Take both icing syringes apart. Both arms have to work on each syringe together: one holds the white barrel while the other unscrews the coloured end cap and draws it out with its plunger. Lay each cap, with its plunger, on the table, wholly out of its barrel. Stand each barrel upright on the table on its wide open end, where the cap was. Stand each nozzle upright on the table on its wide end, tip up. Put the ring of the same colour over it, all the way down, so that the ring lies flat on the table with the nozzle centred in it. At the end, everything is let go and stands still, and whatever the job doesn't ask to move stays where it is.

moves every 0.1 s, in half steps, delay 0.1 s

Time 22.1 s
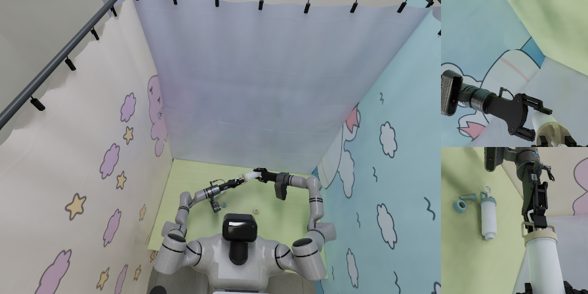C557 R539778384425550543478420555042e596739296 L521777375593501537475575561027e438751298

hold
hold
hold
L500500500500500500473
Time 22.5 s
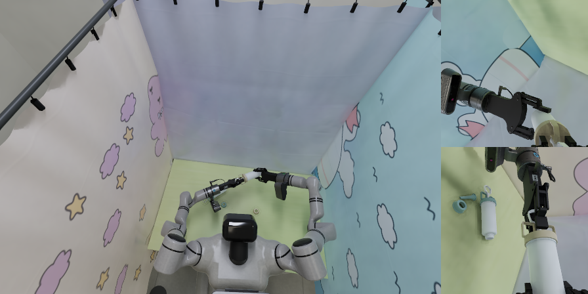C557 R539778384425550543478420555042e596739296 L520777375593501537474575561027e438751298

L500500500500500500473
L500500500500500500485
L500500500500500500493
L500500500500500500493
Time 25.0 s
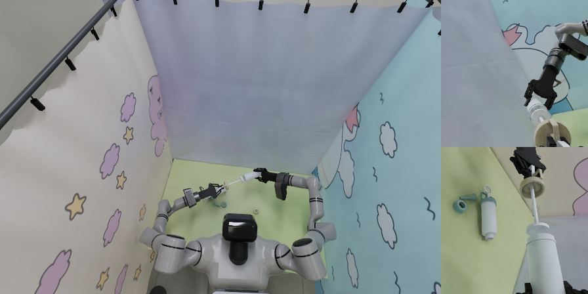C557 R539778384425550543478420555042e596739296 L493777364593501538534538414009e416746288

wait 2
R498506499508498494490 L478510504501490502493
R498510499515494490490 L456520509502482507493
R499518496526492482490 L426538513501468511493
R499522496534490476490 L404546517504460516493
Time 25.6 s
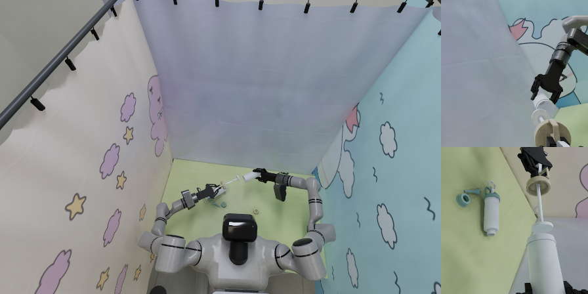C557 R539779385426550545471416546042e595740294 L487779366588503547541540418009e415747282

R498526493534488474490 L394554514501456517493
R499526496532490474490 L398552515501456517493
R499524498532490474490 L398552515501458517493
R497524495531488471490 L400550516501458517493
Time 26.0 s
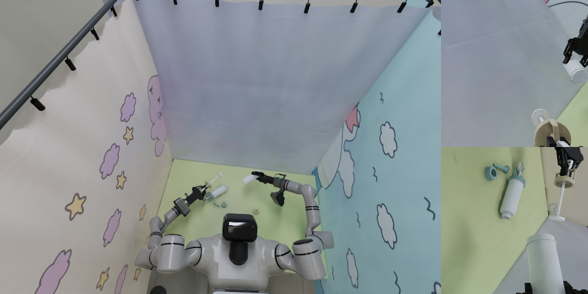C557 R539784384432552552451415520042e593744288 L465789370568512572559549436009e416748268

R497524495531488471490 L403552514501458517493
R499524496531488469490 L403554514501456517493
R499524496529490471490 L413556513500458516493
R499522498529490471490 L426556511498460516493
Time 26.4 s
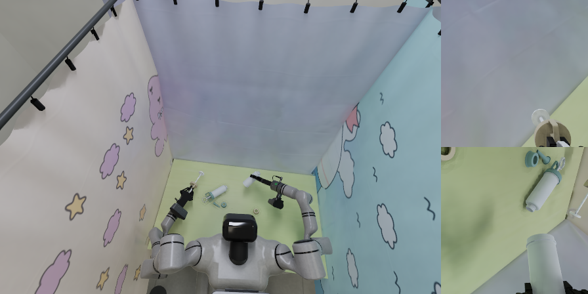C557 R538788384439553559432427495042e591748282 L443800373541518590567560457009e424751261

R499520496524490473490 L452554507499470512493
R499518496519492478490 L474552505498480506493
R499514498515494483490 L496540505500492500493
R499510498512496487490 L509530507
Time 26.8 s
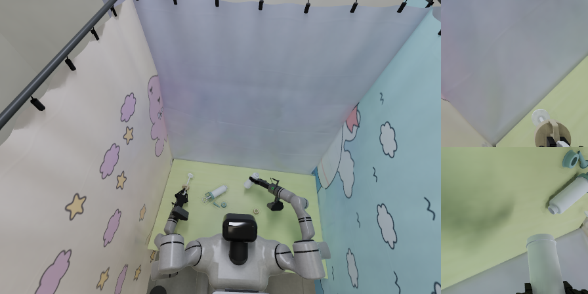C557 R538792383444553564421443479042e589750277 L432812374520523595569566470009e432754262

R501508498510496486490e511496491 L509520507
R499510498510494486490e515494492 L509510507
R504524499526488466490 L507502504
R501538496540482447490 L505498504
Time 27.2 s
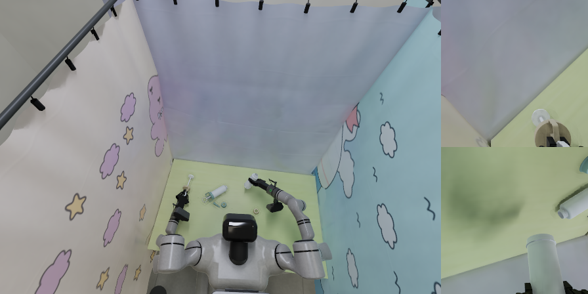C557 R537794383448553567415457469042e589750275 L432816375520522595570565470009e432755268

R496542493535482450490 L505498504e489496503
R499538496529486454490e495504482 L504500501e487496503
R502540499518492472490e505498495 L494498500
R504542499508496488490
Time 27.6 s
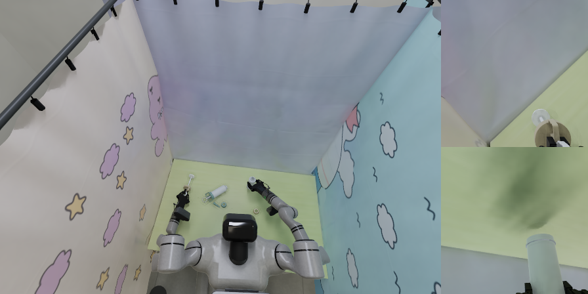C557 R536802382458553574412497452042e587751270 L433816375520522596570565471009e431755268

R506532502 L506502500
R498520499
R500510500
hold
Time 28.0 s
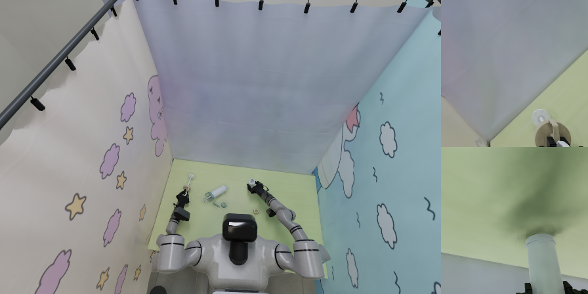C557 R537808382459552575413501451042e588751271 L433816375520522595570565470009e431755268

hold
hold
hold
R502500499500500500522 L500500500500502500533
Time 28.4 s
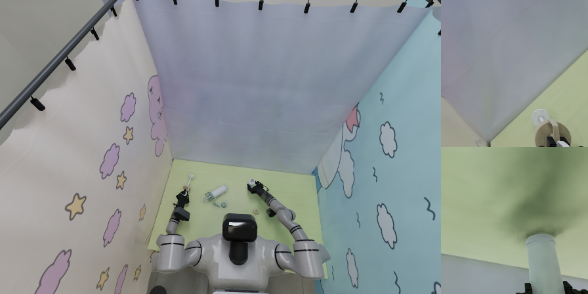C557 R537808382459552575413501451042e588751271 L433816375520522595570565470009e431754268

R502500499500500500522 L500500500501502502533
R500500500500500500516 L500500500502500501525
L500500500500500500507
hold
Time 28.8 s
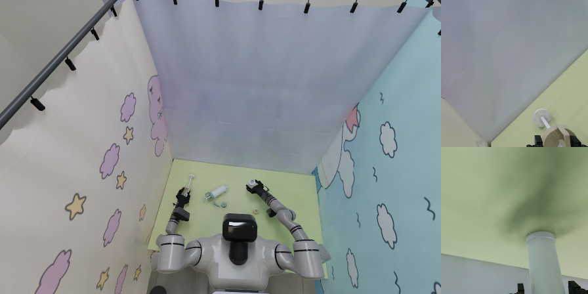C557 R537808382459552575413501451062e588751271 L433816375521521595569566470039e430754269

L501502496
L499504496
hold
hold
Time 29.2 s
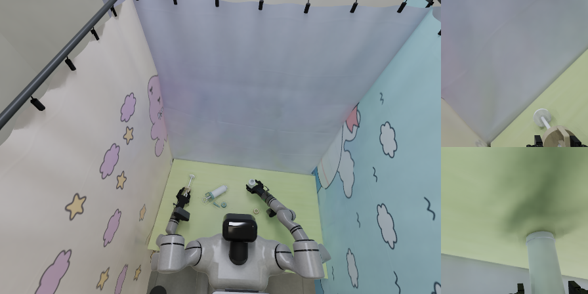C557 R537808382459552575413501451062e588751271 L433816375521522595569566470040e430754268

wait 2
R512486480 L497494481
R521474462 L490490460
R523470446499496487500 L481470441
R513466437498488477500 L481442434
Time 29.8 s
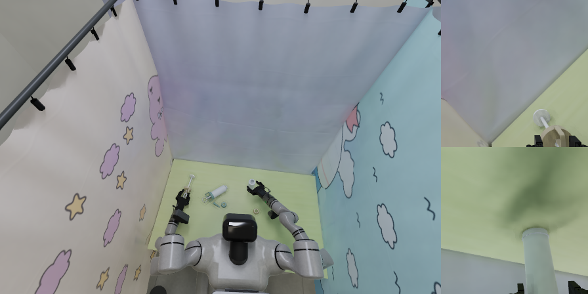C557 R538804377459552574413502450062e589750266 L433813370522521595569566470040e430753262

R468472443499474460500e492502485 L502440426493496473500
R430484452499462444500 L526448422488496447500
R399484468502454442500 L546464424486498438500
R390488478500452446500 L555480422485500434500e491466450
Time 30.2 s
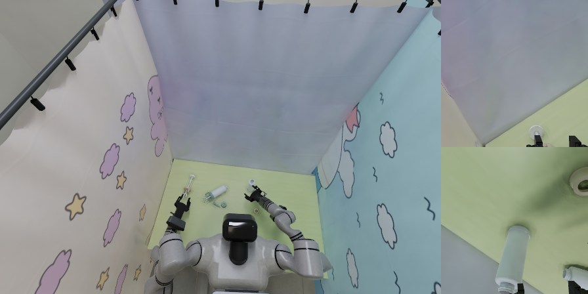C557 R529799366462566565431527433062e586751267 L438800356527519595584543468040e429747243

R383488482499450450500e471488648 L563488424483500433500e493470459
R380486483501448452500e462466668 L562490428483500435500
R385486489501444452500 L566492427480502436500
R382486486498444456500 L566492427480502436500
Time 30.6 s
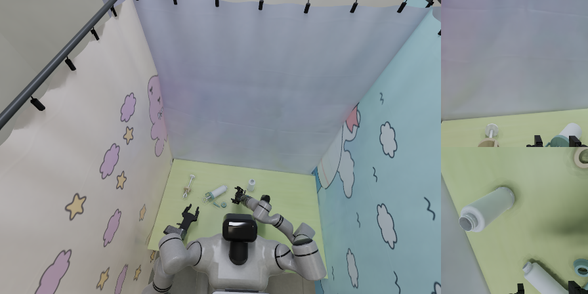C557 R506798361468580551473544414062e576748294 L453797341537515592593493464040e429741235

R373486479496438462500e398412629 L568492426478502436500
R375490480494436463500e392390613 L571494424475504433500
R404490494497440466500 L562494432475504441500
R417490493495448474500 L556494441477504450500
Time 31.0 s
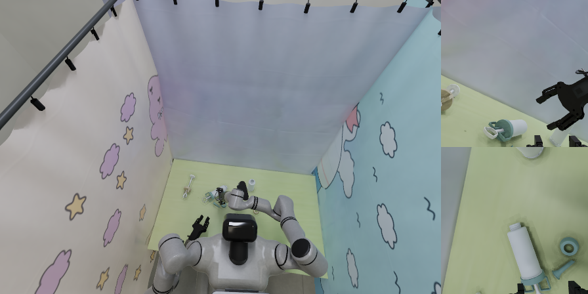C557 R483798358475590535526541412062e555732317 L469796325546510588576444467040e430738231

R448498492494466484500 L542496454484504462500
R469496493498482493500e470452519 L528498466487502472500
R490500497499494498500e493462519 L526496474488502476500
R496494507 L525496476489502478500
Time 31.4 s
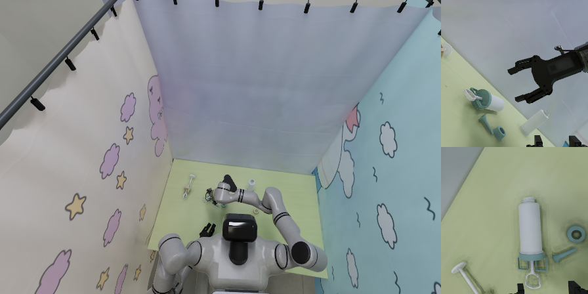C557 R474798356478594527549534419062e543721322 L477795316551508586557422473040e430737230

R503498505 L512500487495500488500
hold
hold
hold
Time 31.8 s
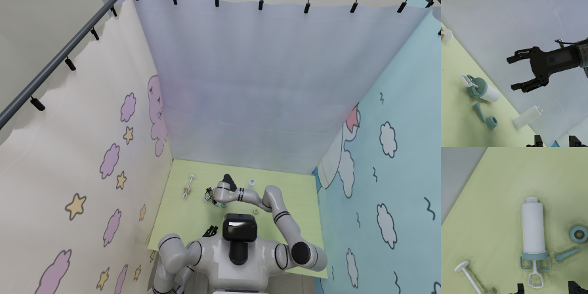C557 R474797357478594527549534420062e544719323 L480794313552507585551418475040e431737230

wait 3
R511512513500500500494
R524526527500500500494
R547546548
R558560560e534506505
